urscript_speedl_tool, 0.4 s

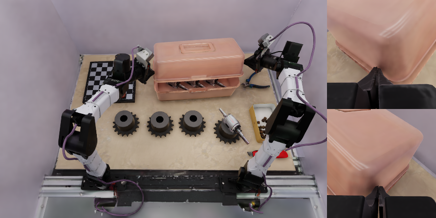R 356 754 647, -68 32 66, 67 -7 73, 0. L -73 774 609, 68 35 64, 69 -2 -72, 0. Camera 977, -2 88 47, 100 3 0

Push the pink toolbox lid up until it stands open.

speedl(in_tool([-0.060, 0.113, -0.050, -0.21, -0.14, 0.10]), a=5) # right
rq_move(254) # right
speedl(in_tool([-0.049, -0.088, -0.019, 0.15, -0.12, -0.06]), a=5) # left
rq_move(255) # left
